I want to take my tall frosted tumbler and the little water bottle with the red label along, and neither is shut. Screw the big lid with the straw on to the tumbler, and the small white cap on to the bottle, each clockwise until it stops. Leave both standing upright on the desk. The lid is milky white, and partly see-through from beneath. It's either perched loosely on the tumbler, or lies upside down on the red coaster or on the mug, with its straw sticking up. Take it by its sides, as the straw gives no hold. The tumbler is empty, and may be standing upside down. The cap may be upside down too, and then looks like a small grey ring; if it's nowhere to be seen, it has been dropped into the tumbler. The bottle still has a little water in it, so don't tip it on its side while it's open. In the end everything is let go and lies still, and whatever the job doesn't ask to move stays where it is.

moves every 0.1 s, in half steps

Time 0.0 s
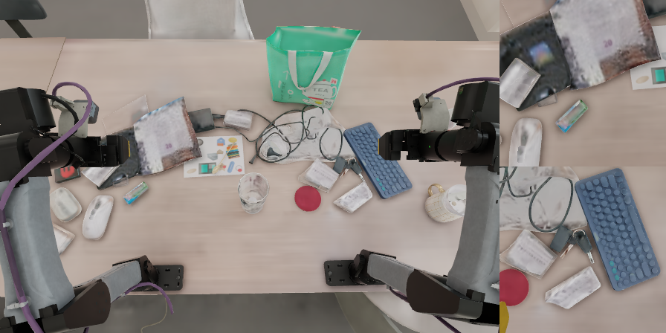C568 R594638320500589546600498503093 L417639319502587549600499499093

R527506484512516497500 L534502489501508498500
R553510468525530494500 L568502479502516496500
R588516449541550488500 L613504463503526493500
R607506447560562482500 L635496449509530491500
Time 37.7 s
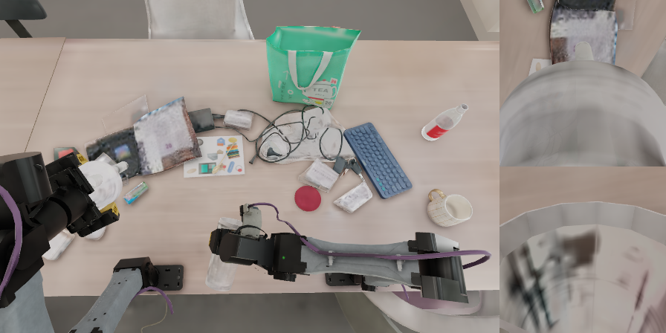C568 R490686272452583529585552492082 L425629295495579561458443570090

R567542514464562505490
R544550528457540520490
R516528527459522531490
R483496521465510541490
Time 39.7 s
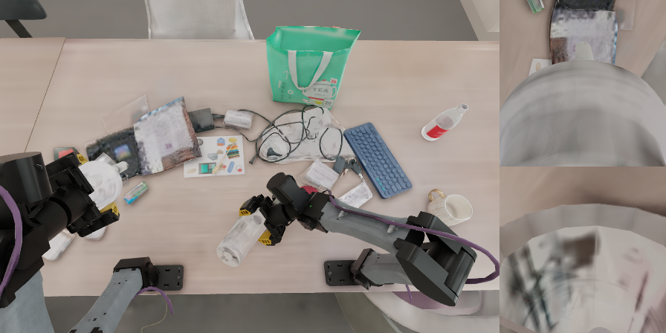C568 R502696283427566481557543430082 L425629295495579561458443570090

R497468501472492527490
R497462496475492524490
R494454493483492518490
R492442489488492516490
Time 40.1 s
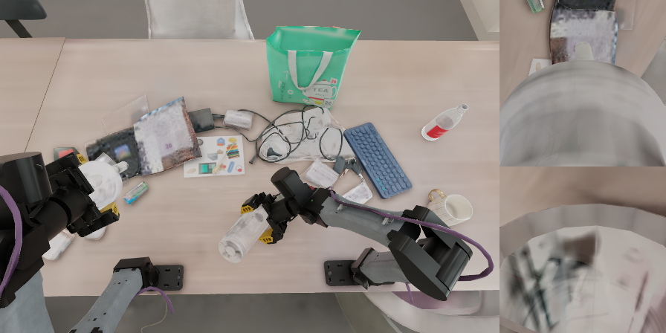C568 R503696283424560474555538426082 L425629295495579561458443570090

R489432490492494516490
R487422494497494516490
R479410501508490521490
R471398510520486527490
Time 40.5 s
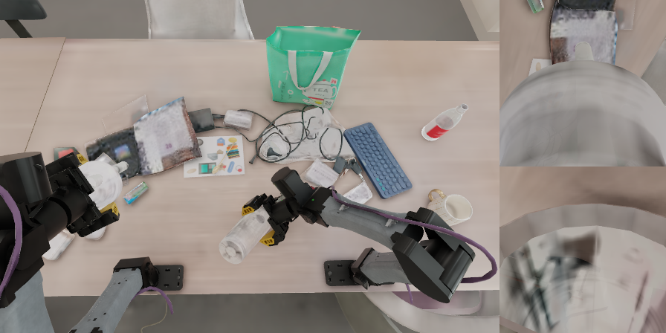C568 R504694282425560473555534424082 L425629295495579561458443570090

R451390530554474541490
R436386543583462553490
R423384554610454558490
R415382568625450563490
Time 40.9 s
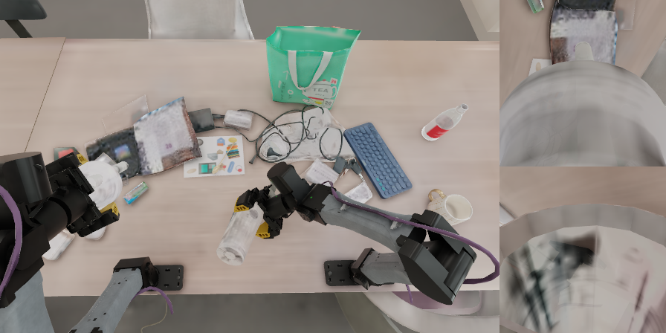C568 R499688285422558476559556441082 L425629295495579561458443570090

R409382574635450561490
R409388576638452559490
R410392573642454556490
R413388572645456553490
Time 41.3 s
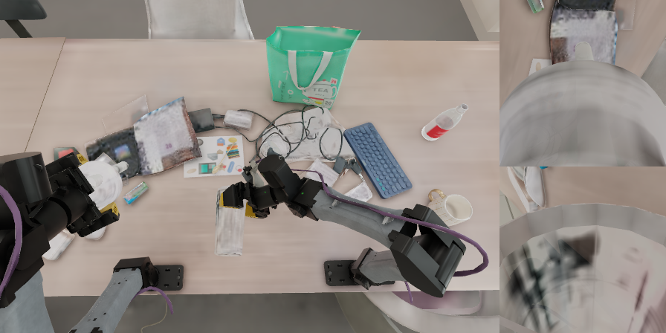C568 R488681294415551488551586502082 L425629295495579561458443570090

R415382568648460552490
R417376567650462553490
R418374565652466552490
R419376564653468550490
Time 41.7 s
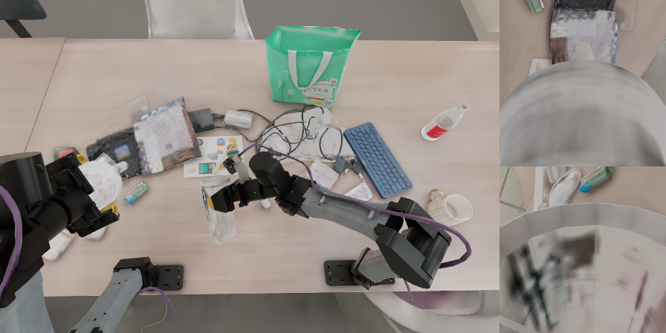C568 R478677300410543498534574559082 L425629295495579561458443570090

R419382564657474548490
R417386563659476547490
R426396558641482543490
R436400552624488541490
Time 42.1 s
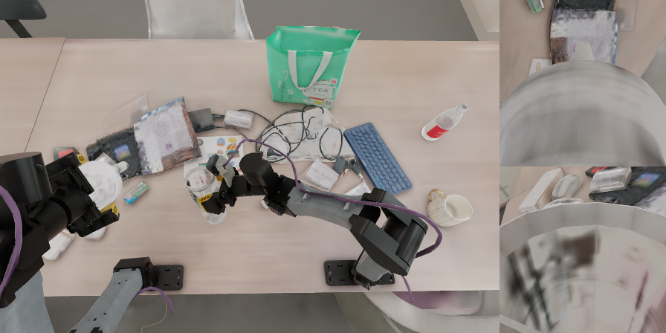C568 R469677306406534506517531593082 L425629295495579561458443570090

R454396540593492537490
R468390531567496536490
R475388526548498534490
R478390523538498531490
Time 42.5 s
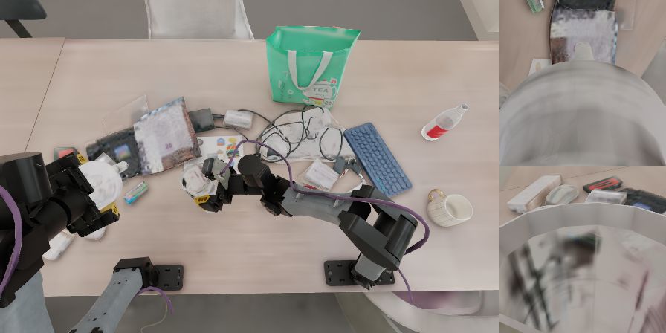C568 R467677308405529510514512598082 L425629295495579561458443570090

R480398519533498529490
R480402519529498527490
R483410516526498525490
R490432511519500520490
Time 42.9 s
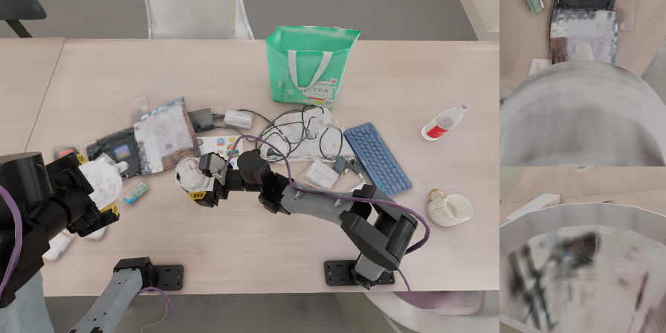C568 R464669311403520511512503599082 L425629295495579561458443570090

R499456506511500514490
R502472501506500507490
R504480502
R503486499
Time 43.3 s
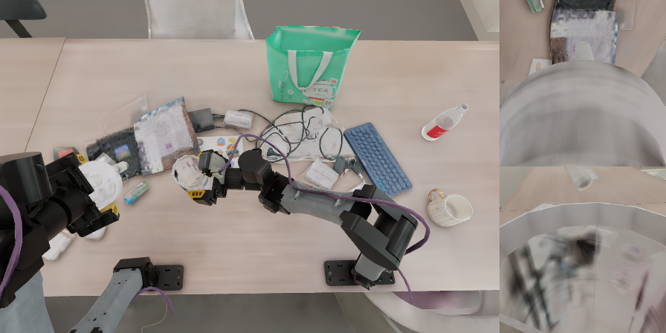C568 R464666311402517512512499599082 L425629295495579561458443570090

R503486499
R502486496
R502488496
R501494498
hold
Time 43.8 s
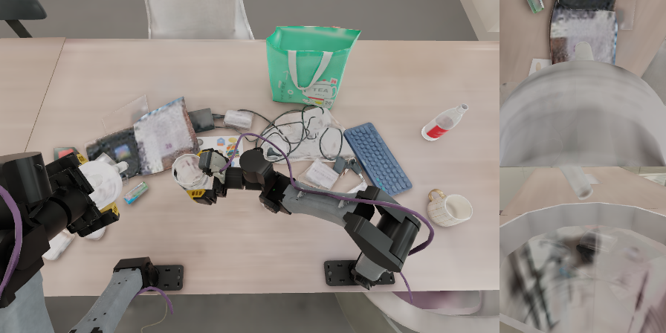C568 R464663311402515512512498599082 L425629295495579561458443570090

R500506500
R501506498
R499506497
R499506497
R500506500
R500506500
R500506500
R501506498
R490514506497516496490
R479522512497534496490
R475534524495560496490
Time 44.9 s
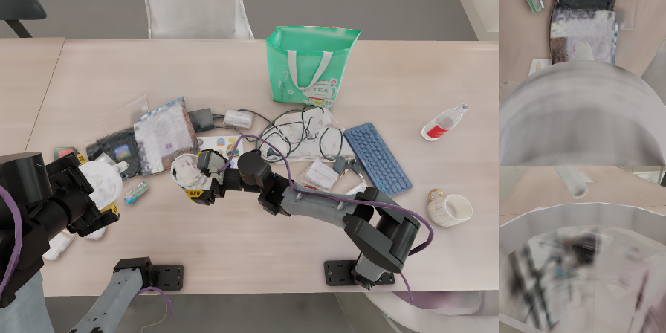C568 R462664311403516518518499598082 L425629295495579561458443570090

R474544527495578496490
R490552535497592496490
R508556544499602497490
R532556540502608501490
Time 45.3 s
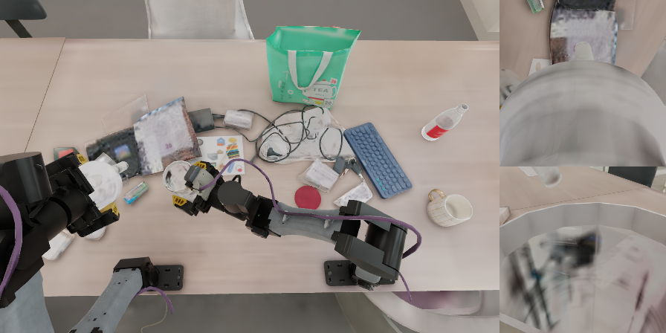C568 R458669308415520549550498587082 L425629295495579561458443570090

R551546533504612506490
R550544530506590507490
R547548531505568509490
R539548534504546506490
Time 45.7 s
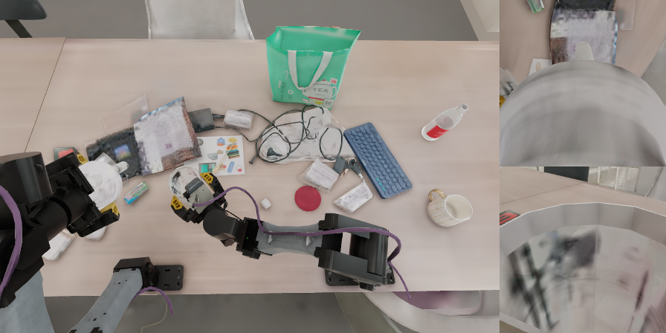C568 R461674308436517575576496565082 L425629295495579561458443570090

R532550531502532505490
R524550520501522503490
R520554514502516501490
R517552510501514498490
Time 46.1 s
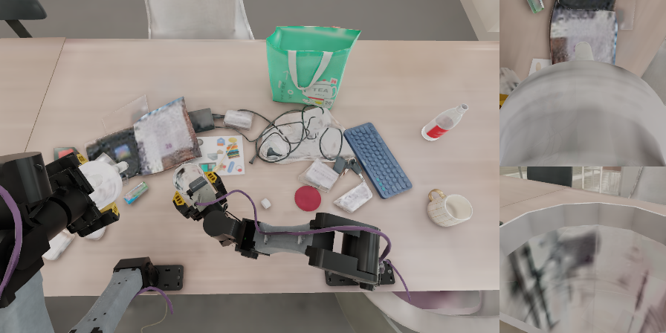C568 R462675310441514579580498560082 L425629295495579561458443570090

R518550509500512496490
R520546509498512495490
R520544509498510495490
R518544509498510495490
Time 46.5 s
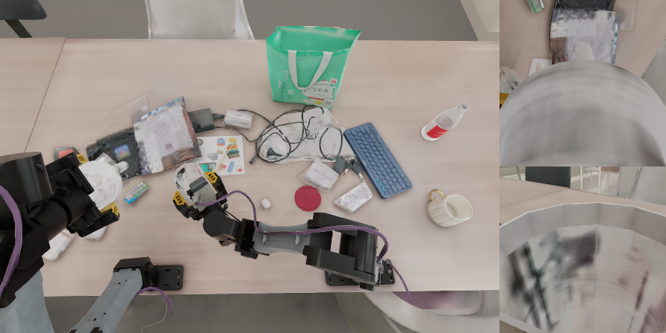C568 R462676310442513580581499559082 L425629295495579561458443570090

R519544507498510495490
R517544506499508493490
R516536503499506493490
R510518502
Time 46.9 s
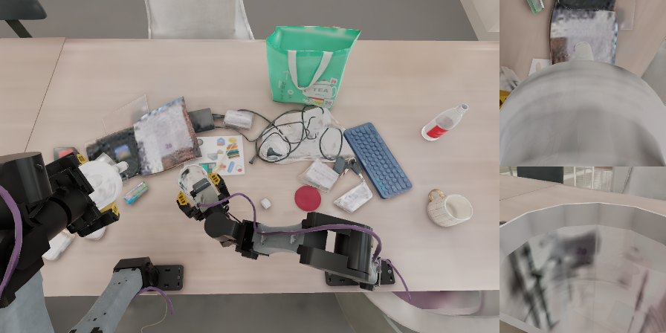C568 R464680311445514582583498556082 L425629295495579561458443570090

R504510500
R503510499
R501510498
R500510500
R500510500
R500510500
R501508498
R501510498
R500508500
R500510500
R500508500
R501508498
R501508498
R501508498
R500508500
R500508500
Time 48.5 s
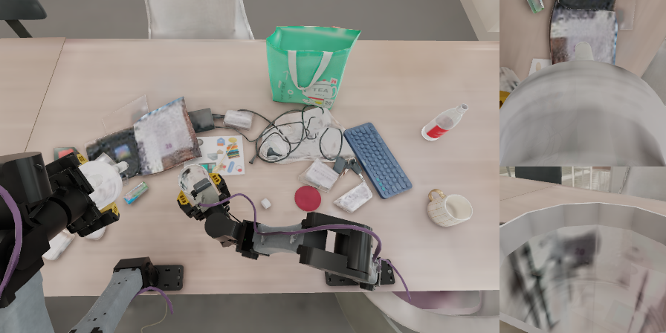C568 R464680311445514583583498555082 L425629295495579561458443570090

R500508500499500497514 L531500490501520498500
R501508498499500497511 L563502483503540499500
R502520496503500499509 L600506461504568500500
R505518494506500505500 L616510442505584498500
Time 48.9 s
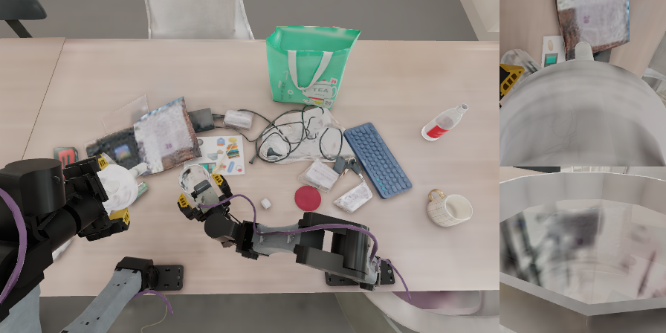C568 R465685311446518582583495555092 L437629291511578562478441578090

R502526496511500514500 L606518457496576500500
R500530500515500520500 L595524481487564505500
R495528502518500526500 L579536530473538514500
R496526500520500527500 L569550570462518520500
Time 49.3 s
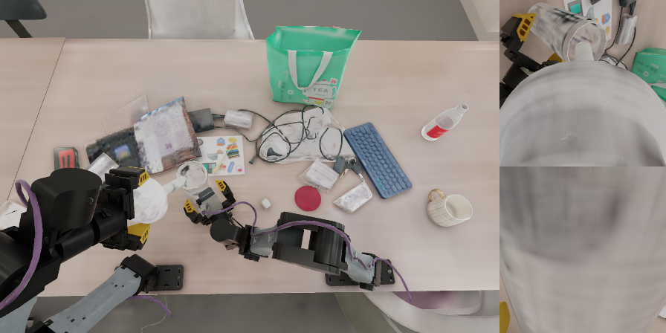C568 R466697311446516583583492556092 L451631286530579553505443582090

R491504505518500528500 L557562589458504524500
R489476508517502530500 L552564587463500522500
R485450508513502528500 L538556564472500518500
R486452507509500522500 L530544549479500512500
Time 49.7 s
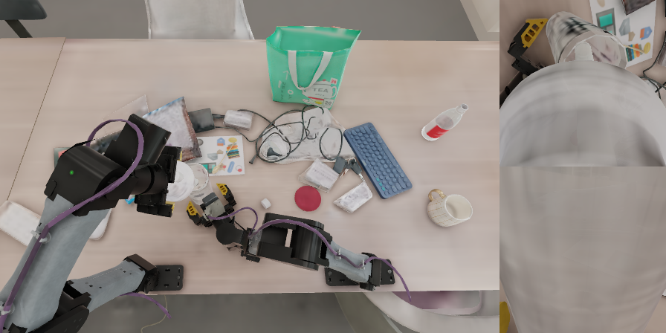C568 R466704311445509583583493555092 L460645300517594529513469594090

R487452505508500519500 L519518529490500506500
R487454505507500519500 L512504517
R488456503507500519500 L506494507
R488456503505500518500 L503490504
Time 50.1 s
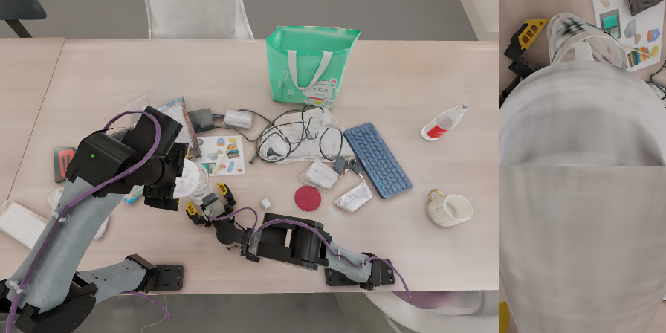C568 R466703311445507583583493555092 L462648303514596524514474596090

R488460503506500516500 L503490504
R492472503504500511500 L501494503
R495480502501500507500
R498492499 L498504499
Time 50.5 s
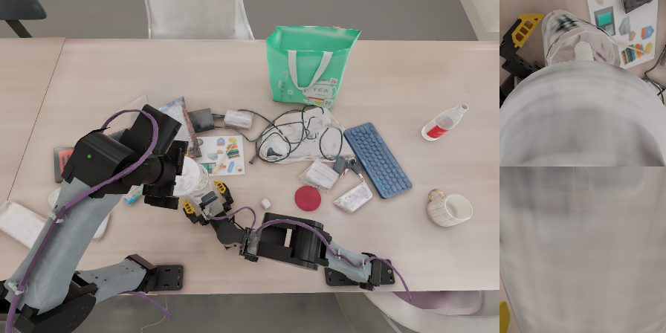C568 R464699311445502583583497555092 L463647304516595526514472595090

R500496500 L498504499
R500496500 L497502496
R500496500 L497500496
R500496500
R500496500
R500496500
hold
R500496500
R500496500
hold
R500496500
hold
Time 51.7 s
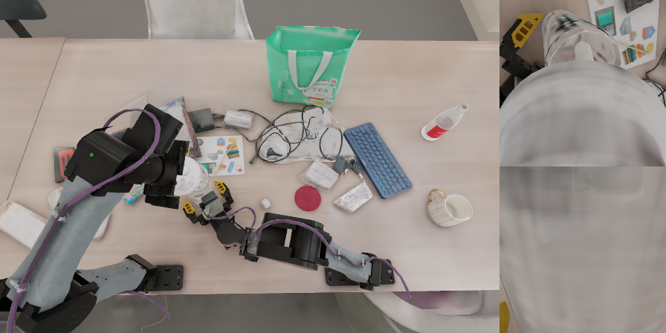C568 R464699311445502583583498555092 L463647304515595525514472595090

hold
R500496500
R500496500
hold
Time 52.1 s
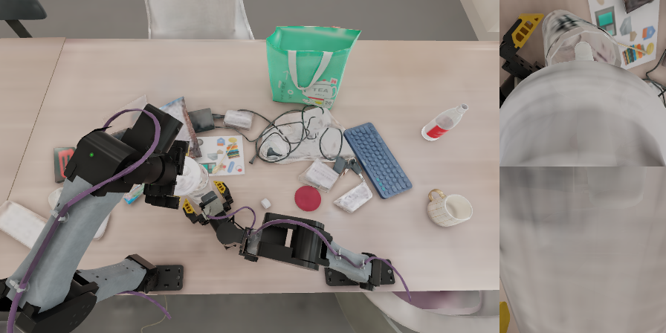C568 R464699311445502583583498555092 L463647304515596525514473595090

hold
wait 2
R500502500500500500491
R500502500500500500491
R500502500500500500482
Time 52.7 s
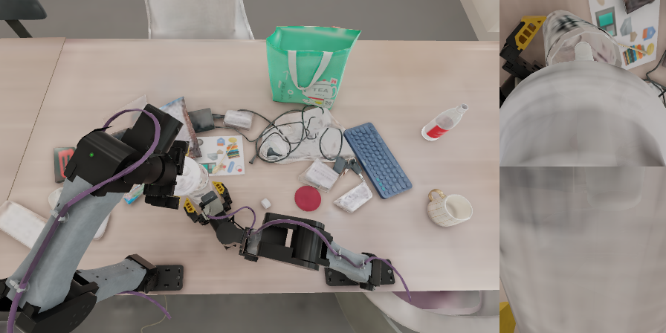C568 R464699311445502583583498555081 L463647304515596525514473595090

R500502500500500500482
R500502500500500500482
R500502500500500500484
R500500500500500500491
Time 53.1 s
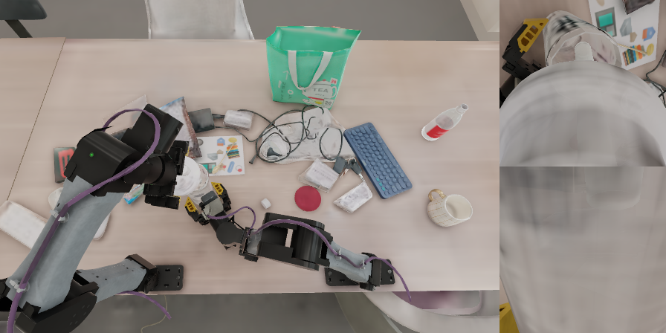C568 R464699311445502583583498555075 L463647304515596525514473595090

R500502500500500500491
R500502500500500500491
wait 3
L502516510494500504500
L504530520488498507500
L507554532476496513500
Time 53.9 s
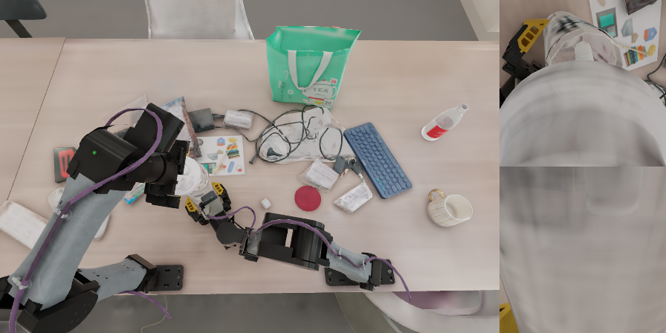C568 R464699311445502583583498555075 L463647305514596525514474595090

L509574542467496518500
L509586537464496520500
L505588527461496521500
L498568514470496517500
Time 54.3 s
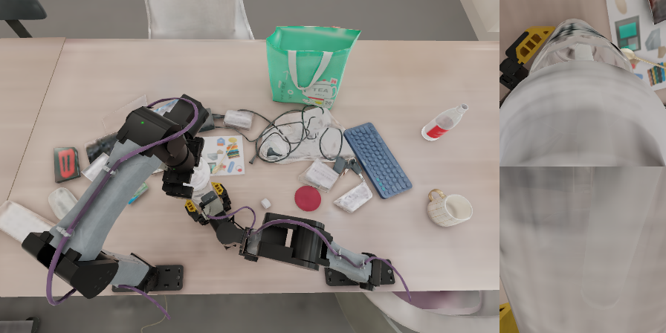C568 R464699311445502583583498555075 L466661311504600506516493599090

L493552506479496512500
L489536499486496507500
L488534497488496506500
L488542497488496506500
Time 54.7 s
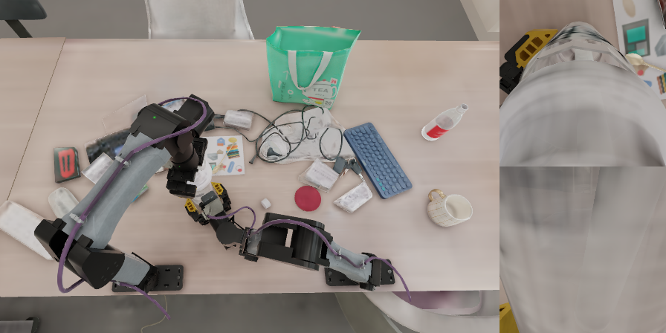C568 R464699311445502583583498555075 L466664311501600502516497599090

L488548497488496506500
L489552499488496506500
L491550500488496506500
L490542502490496506500
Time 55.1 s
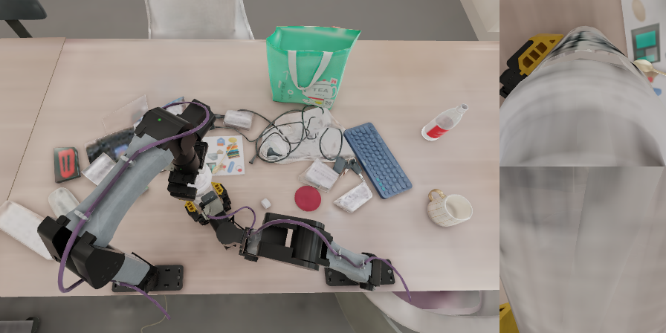C568 R464699311445502583583498555075 L466668310499600500516500599090

L490534502491496505500
L494534499489496504500
L494534499488496503500
L494532499488496501500
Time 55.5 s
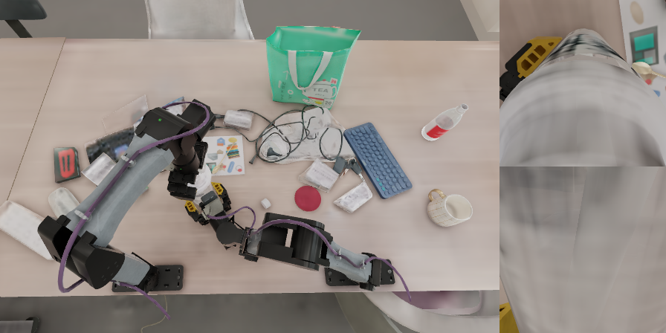C568 R464699311445502583583498555075 L465668311499600501515499599090

L494532499488496503500
L497530496488498501500
L503518495491500500500
L503506495
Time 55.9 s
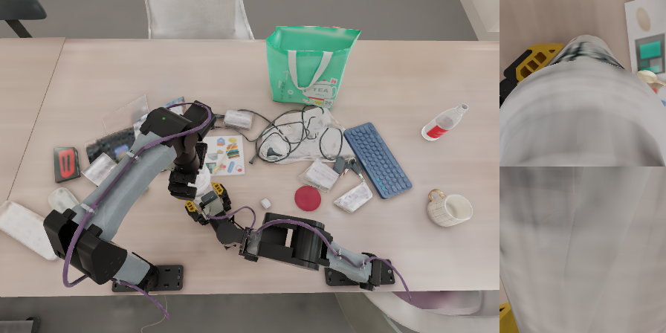C568 R464699311445502583583498555075 L464671311497600498514503599090

L500506496
L498516495496520500500
L496528494494540499500
L496528494494578499500
L496526494492610498500
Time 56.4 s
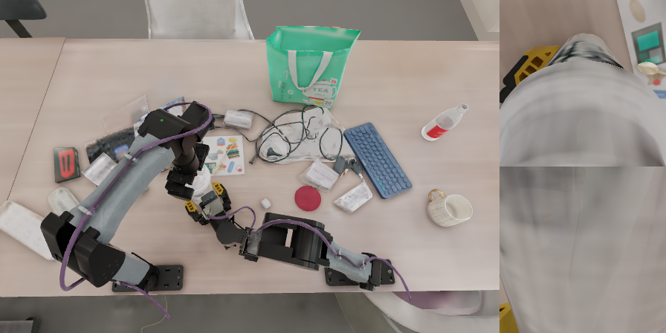C568 R464699311445502583583498555075 L464671311498600499526501597090

L497526492489632499500
L495526491488644501500
L500500500500500500500
L500500500500500500500
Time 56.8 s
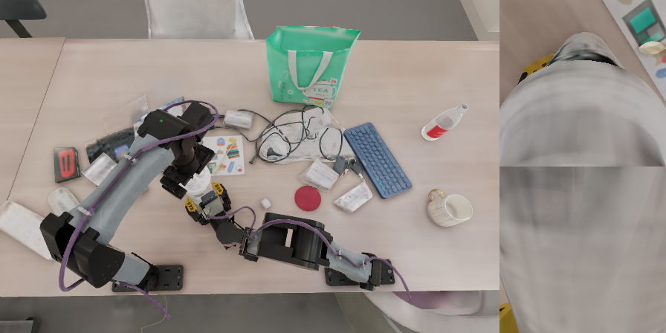C568 R464699311445502583583498555075 L464671311499600499551501586090

L506502507500480500500
L506502507500492500500
L503514504495516502500
L503526499489538504500
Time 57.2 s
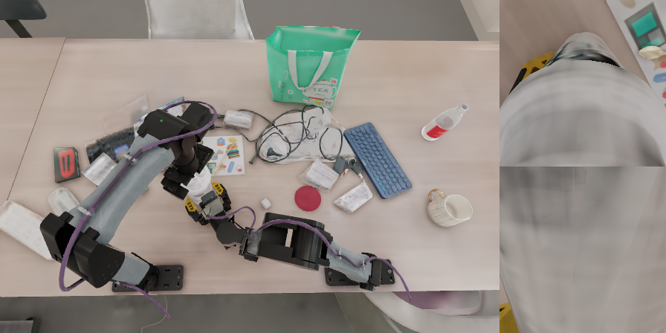C568 R464699311445502583583498555075 L464671311499600499549501587090

L503526499489576504500
L501526498490610502500
L501526498490632502500
L500500500500500500500
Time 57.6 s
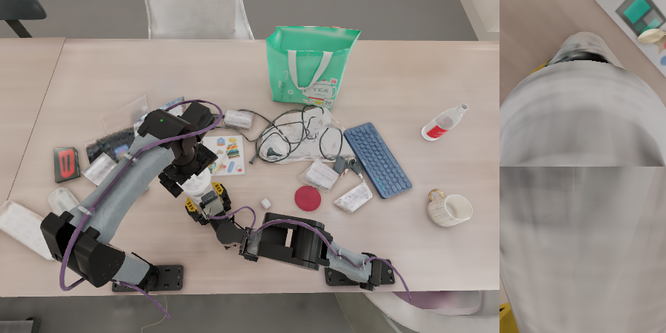C568 R464699311445502583583498555075 L464671311499600499570501571090

L500500500500500500500
L500498500500478500500
L500496500500480500500
L500494500500490500500
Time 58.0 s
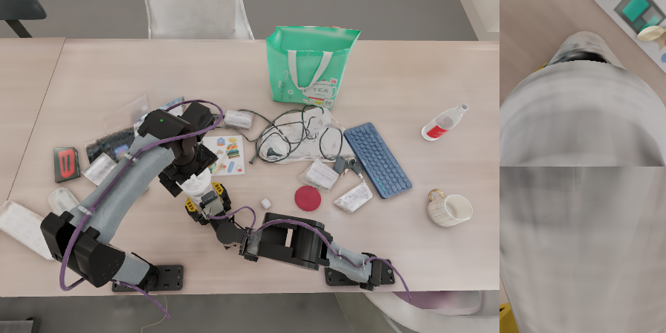C568 R464698311445502583583498555075 L464671311499600499570501572090

L500496500500494500500
L500496500
L498508495496516503500
L495520491491538505500
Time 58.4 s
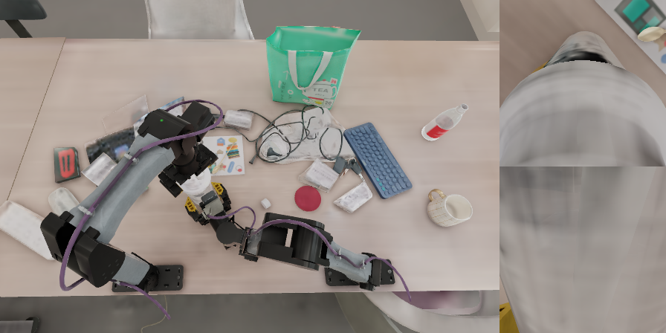C568 R464699311445502583583498555075 L464671311499600499570501572090

L494520490491576505500
L494520490492610503500
L494520490490632502500
L500500500500500500500
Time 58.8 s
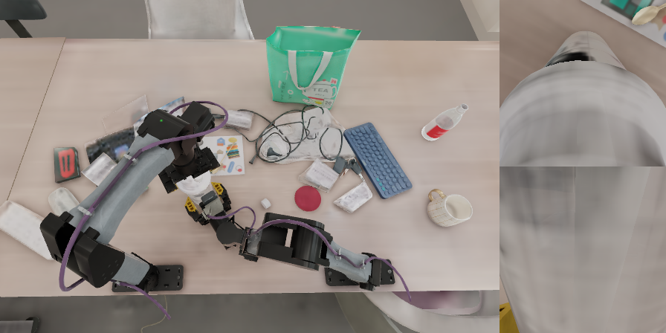C568 R464699311445502583583498555075 L464671311499600499588501548090

L500500500500500500500
L500498500500480500500
L500496500500492500500
L500494500
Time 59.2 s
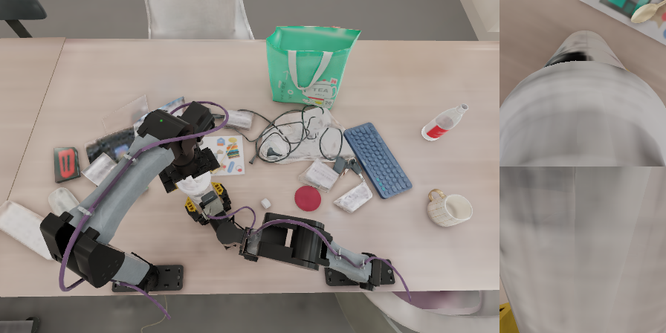C568 R464699311445502583583498555075 L464671311500600499587501549090

L500494500
L498500499499500502500
L499506497496506503500
L497512496496510505500
L497514496495512506500
L497514496496528505500
L497514496496544505500
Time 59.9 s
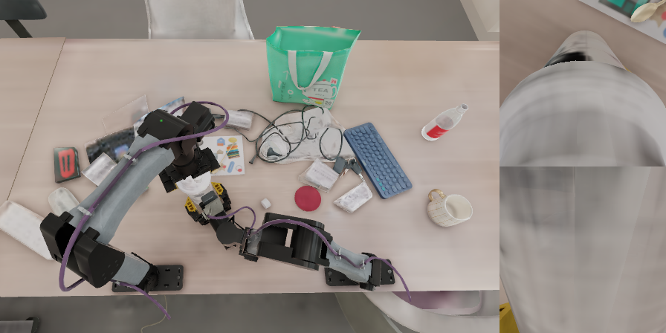C568 R464699311445502583583498555075 L464671311500600499589501546090

L497514496496556505500
L497514496496562505500
L497514496496566505500
L497514496496570505500
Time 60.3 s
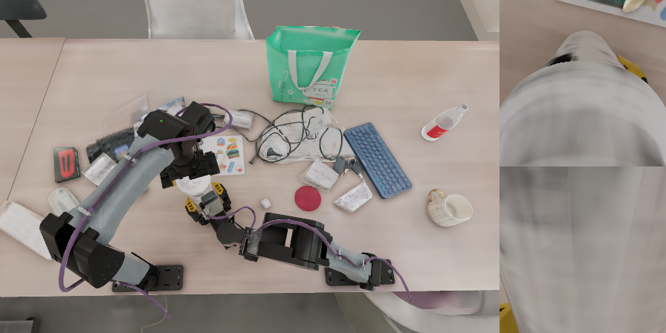C568 R464699311445502583583498555075 L464671311500600499596501527090

L497514496496572505500
L497514496496574505500
L495514496496576505500
L500500500500500500500
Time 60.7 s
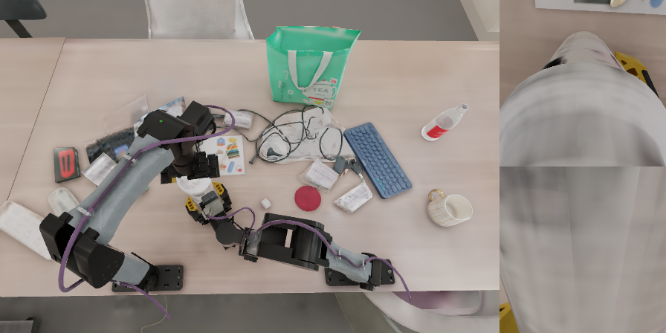C568 R465698312447502585585498553075 L464671311501600500599499513090

R495500496 L500500500500500500500
R495500496500494500490
R495500496500494500490
R495500496 L495504496498510504500
R495500496 L493506492499520506500
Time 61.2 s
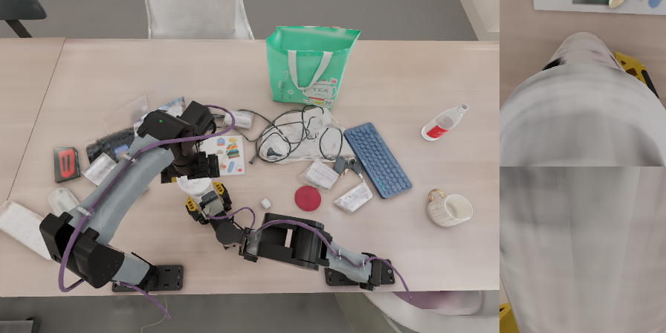C568 R465699312447502585585498553075 L464671311501600500599499512090

R495500496 L493502492499524506500
R495500496 L494500493499526506500
R495506496 L493496492499526506500
R495512496 L492492494499526506500
R495516496 L492490494499526506500
R495520496 L492488494499526506500
R495520496 L493488492499526506500
R495520496 L492488494499526506500
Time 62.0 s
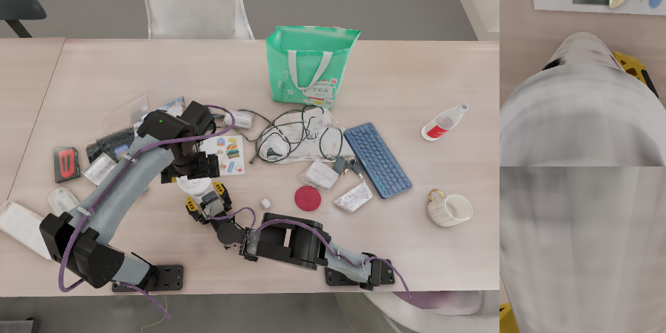C568 R465698312446501584584498554075 L464671311501600500599499512090

R495520496 L492488494499526506500
R495520496 L492488494499526506500
R495522496 L492488494499528506500
R495520496 L492488494499526506500
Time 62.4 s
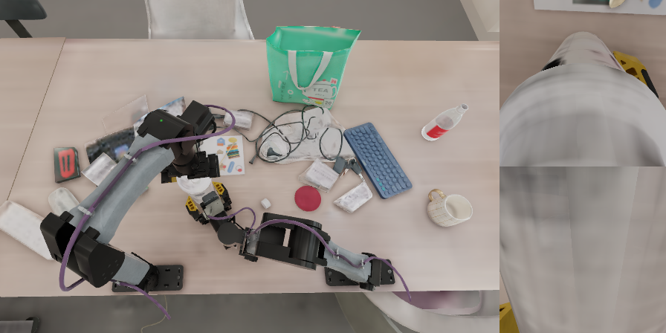C568 R465699312446500584584498554075 L464671311501600500599499512090

R497520496 L490488493499526506500
R497520496 L490488493500526504500
R499520497495498496490 L490488493500524504500
R499520497495498496490 L490488493500524504500
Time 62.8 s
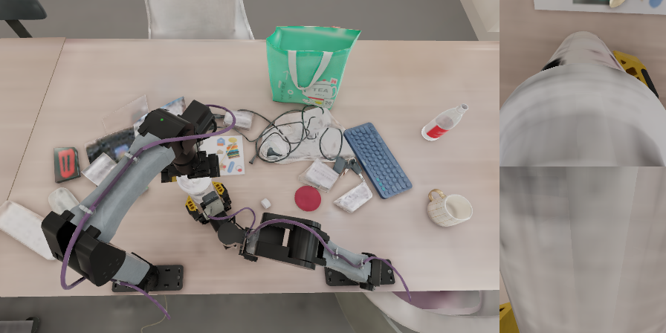C568 R465698312446499584584499554075 L464671311500600499599500512090

R499510497495498496518 L492496494500514504514
R499500497496498494518 L492502494500502504500
R517496484496502494513 L495486496504490500500
R537486473499510493500 L512468508511476492500
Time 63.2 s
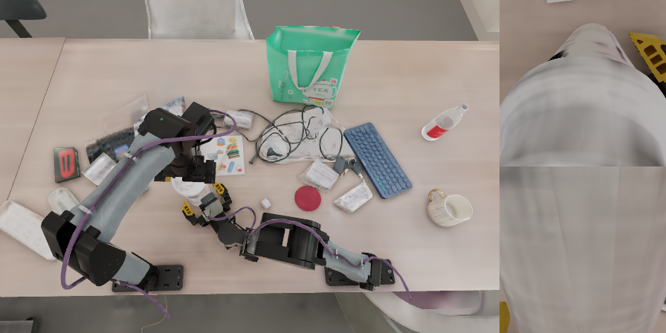C568 R463700310441501581581499559092 L461671309494600496600506498092

R554474457502512492500 L518440513521474483500
R556452442504514495500 L520420514529472476500
R560444433513506468500 L516410503533472472500
R564442435522498444500 L511404492534472470500
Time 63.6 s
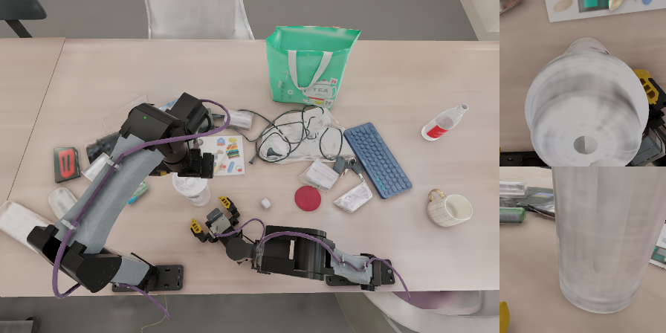C568 R470703297435510575574489566092 L461659311500600508600501497092

R571432454535480417500 L509410486532472469500
R569428471541464400500 L509418486528472469500
R569438495541448395500 L511450492516472475500
R568452515538440396500 L514474498508472477500
